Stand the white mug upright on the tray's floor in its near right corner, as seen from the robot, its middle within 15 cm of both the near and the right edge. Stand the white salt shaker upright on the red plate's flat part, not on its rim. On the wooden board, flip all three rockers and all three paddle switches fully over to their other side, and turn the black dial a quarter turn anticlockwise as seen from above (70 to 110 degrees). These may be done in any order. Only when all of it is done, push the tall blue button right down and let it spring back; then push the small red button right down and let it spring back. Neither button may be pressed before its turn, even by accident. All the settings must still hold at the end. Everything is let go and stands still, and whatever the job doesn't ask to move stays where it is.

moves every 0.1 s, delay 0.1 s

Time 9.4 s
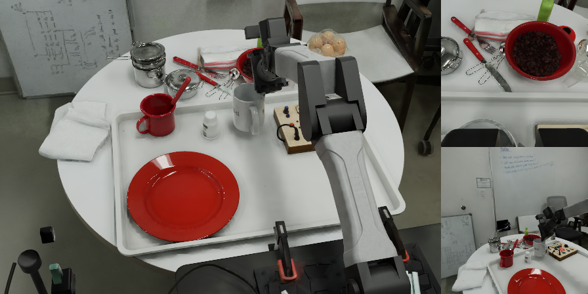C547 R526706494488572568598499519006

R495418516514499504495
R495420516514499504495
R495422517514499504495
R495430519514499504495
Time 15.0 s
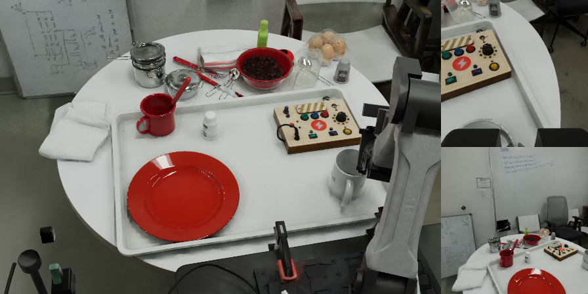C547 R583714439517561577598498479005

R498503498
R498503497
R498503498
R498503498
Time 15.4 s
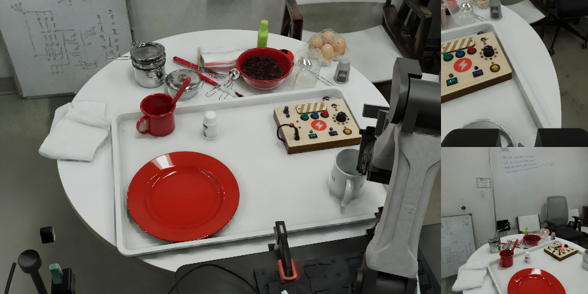C547 R583714440517560578598499480005

R498503498
R498503498
R498503498498500501525
R499502498498500501525
R499503497498500501522
R501501498
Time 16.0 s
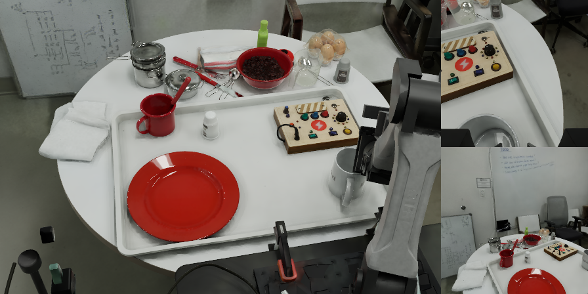C547 R583715439516561578598501480030

R502499499
R502499499
R502498500
R503490504
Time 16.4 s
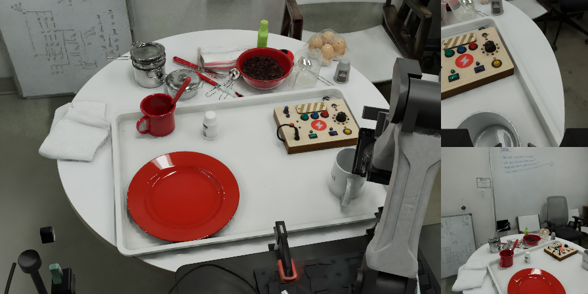C547 R582716439515562577598501480030

R504482508
R505469513
R506458518
R507446523503499498500
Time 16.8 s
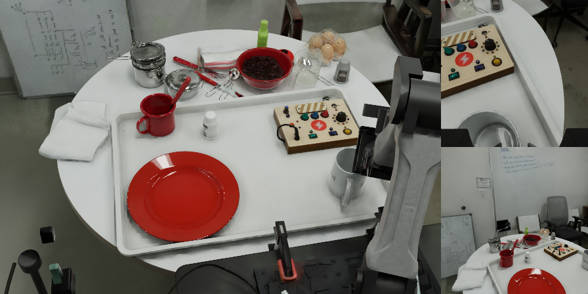C547 R582714439515564575598501480030

R506442524503499498500
R496455516
R487469506
R472480500
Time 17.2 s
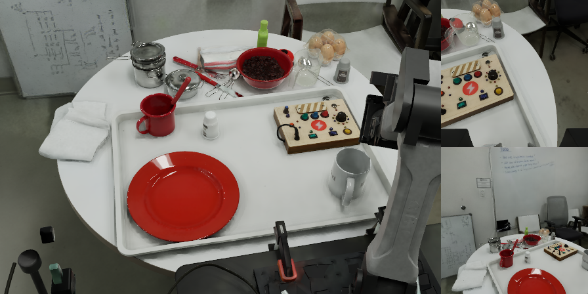C547 R584698447515560578598501480030

R464480499
R466476502
R467473506502501499500
R468473509503501499500
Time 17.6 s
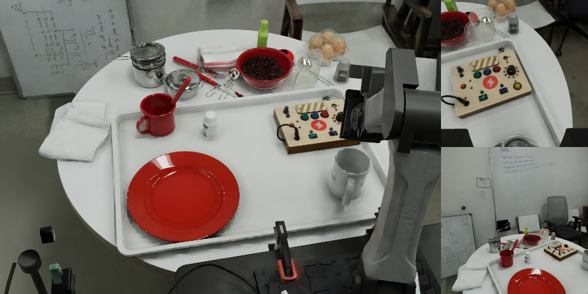C547 R572695446512564576599500484030

R464474511502501499500
R473477510503501499500
R473480512503500500505
R472485513503498500505
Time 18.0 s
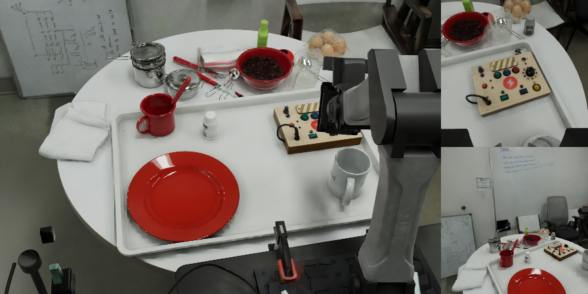C547 R560692448510565576599499487031

R465488516502496499500
R471490515503496499500
R469501515501495500505
R471510514499494500505
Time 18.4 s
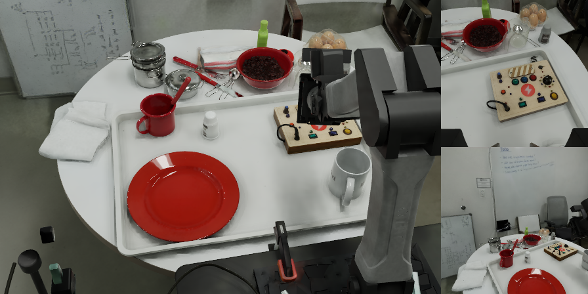C547 R549689451506563577600499493036

R466514518498493499500
R472509514499494499500
R469507515500493500505
R469507516501492500505
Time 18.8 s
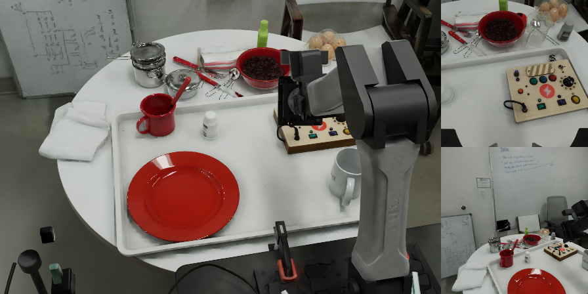C547 R540694455501566576600499500041

R463511520500490500500
R469509515500491500500
R467509515500490500505
R466509516500490499505
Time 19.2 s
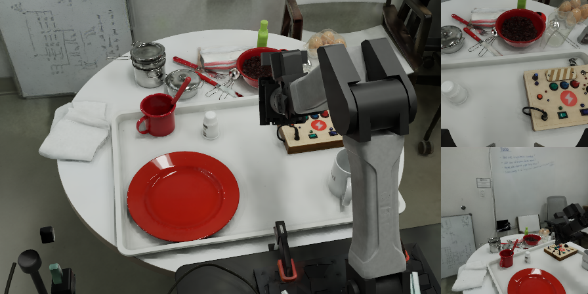C547 R531698459495566575600499508046

R461512520500489499500
R467510514500490499500
R466511511499489499505
R466512513498489499505
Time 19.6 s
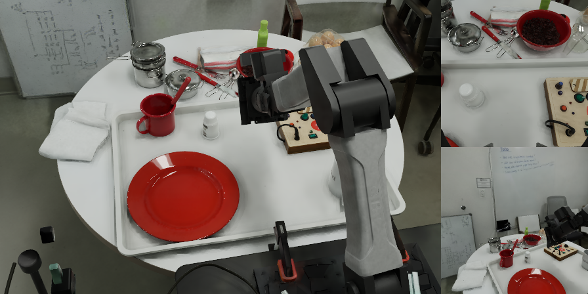C547 R520702464488567573599499517051

R462514518499488499500
R468511512499490499500
R470511508499490499500
R474510507498491499500
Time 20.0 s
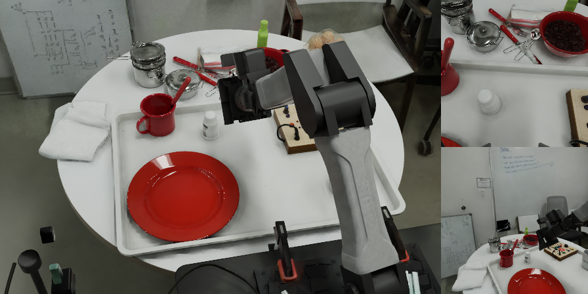C547 R510706468482568571597499526056

R475509510499492499500
R477509508499492499500
R480508505499493499500
R485507503499494499500
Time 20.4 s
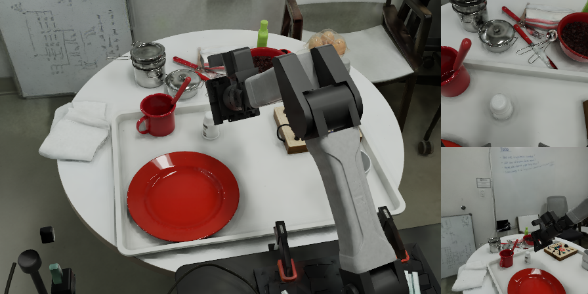C547 R504708471477569569595500532056

R488506503500495499506
R489505503500495500506
R488505505500495500500
R487504505500495500500
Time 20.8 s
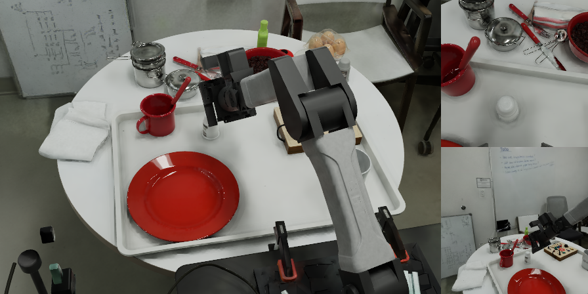C547 R501710472475570568594500534062

R486504504500495499500
R487504503500496499500
R489504502500496499500
R493503501500497500500
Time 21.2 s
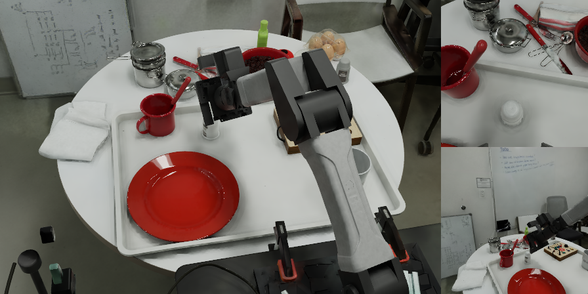C547 R499711473474570567593500537062

R495503500
R496502501
R496502501
R496502501
R497502502
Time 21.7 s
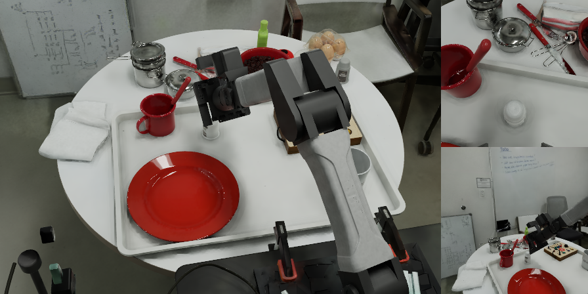C547 R498711473473570566593500538062

R497501501
R497499501
R498498501
R498498501
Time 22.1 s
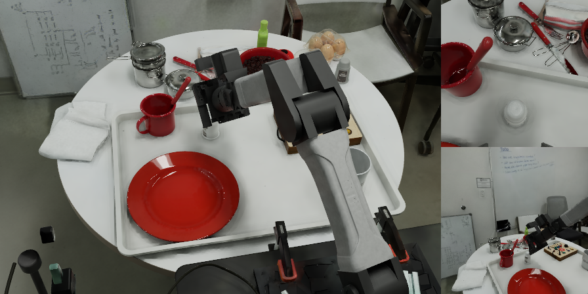C547 R497712473472570566592500539062

R500498502
R500498501
R501499501
hold
R499505505
R497511510
R496519517
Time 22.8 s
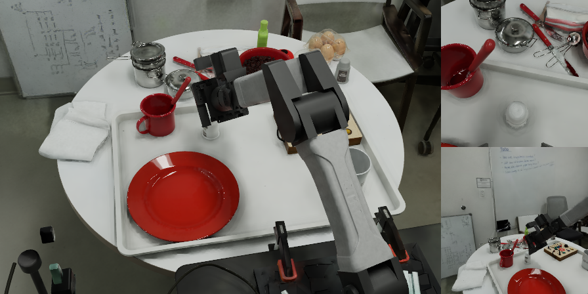C547 R497712474472570566592500539062

R496525518
R498526515
R502519507
R502514505498501498500
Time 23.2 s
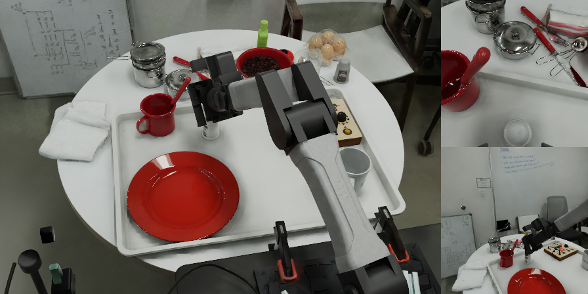C547 R494718481471568567592500539062

R501510506
R500510508
R502512506
R504514503497501498500
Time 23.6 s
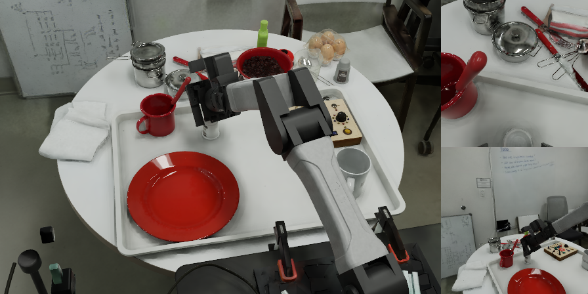C547 R492720484471567568592500539062

R504512500497501498500
R505511500497501498500
R504511501497501499500
R503511503
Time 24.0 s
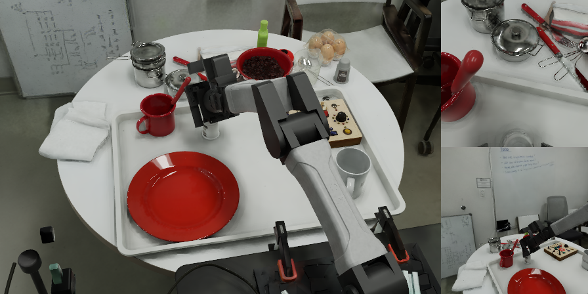C547 R492722485471568567592500540062

R504510501497501499500
R505509498497501498500
R505508497497501498500
R506506497
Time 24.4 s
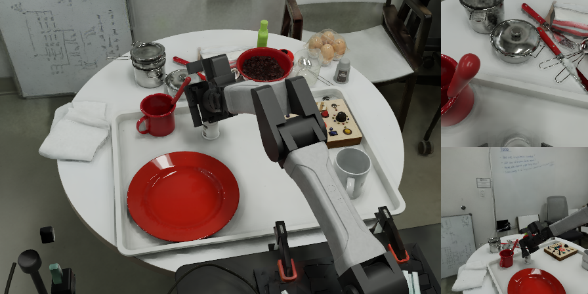C547 R491724486471568567592500540062

R506506498
R506506497
R504505497
R503504498
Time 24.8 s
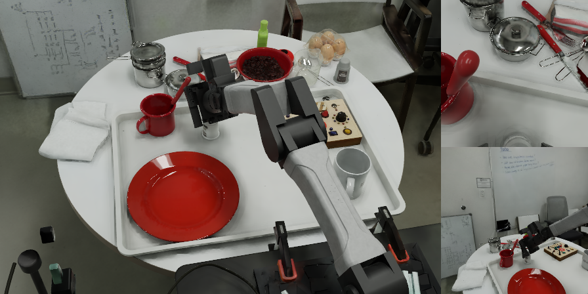C547 R492724486471569566592500540062

R502503499
R501502499
hold
hold
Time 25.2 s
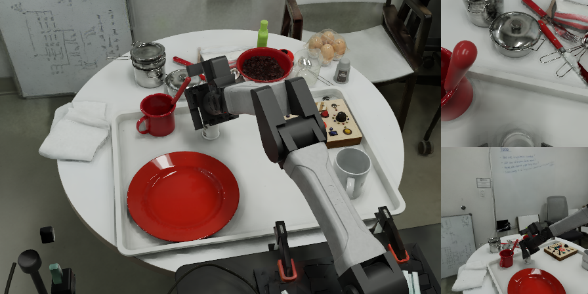C547 R492725485472570565592500540062

R500498501
R500498501
R501499501
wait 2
R500499501501500500463
R500499501501500500463
R500499501501500501476
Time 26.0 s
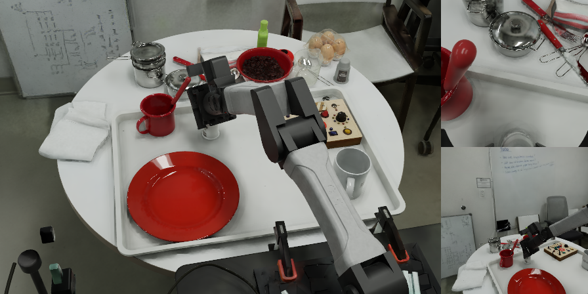C547 R492725485472570566592500539042

R499499501501500501490
R499499501500500501491
R500499500500500501491
R499490500
